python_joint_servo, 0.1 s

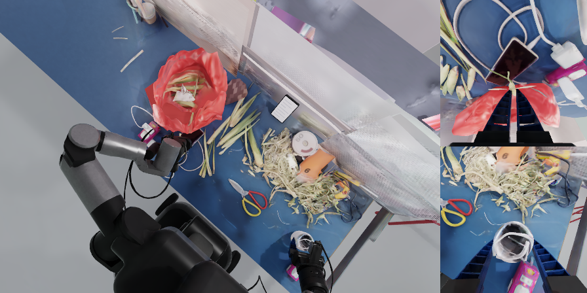R joints 18 -42 -11 -127 126 -68 72, 305 -310 97, 48 25 -84, 46 -89 0, 71. L joints -35 89 -67 -131 -147 -66 -18, 301 373 89, 32 24 -91, -59 81 1, 8. Camera 261 118 1230, 11 8 -99, 65 -76 1
right.servo_j([0.307, -0.732, -0.190, -2.220, 2.205, -1.191, 1.248])
right.gripper.move(0.071)
left.servo_j([-0.619, 1.545, -1.163, -2.283, -2.567, -1.152, -0.322])
left.gripper.move(0.008)

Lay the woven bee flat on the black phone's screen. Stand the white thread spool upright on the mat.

right.servo_j([0.300, -0.730, -0.178, -2.222, 2.211, -1.192, 1.249])
right.gripper.move(0.061)
left.servo_j([-0.618, 1.546, -1.162, -2.285, -2.567, -1.151, -0.322])
left.gripper.move(0.007)
